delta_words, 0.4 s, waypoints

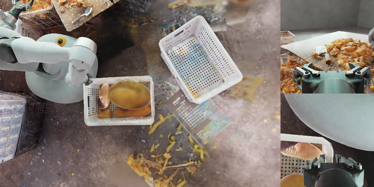R -552 1185 147, -8 99 9, -11 -9 99, 30. L -951 999 727, 39 28 88, 92 0 -40, 102. Camera 1438, -14 99 3, 99 14 0

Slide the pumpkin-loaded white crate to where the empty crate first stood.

R left 4 down 19 near 1 tipnear 2 cw 4 tipleft 2 close 1
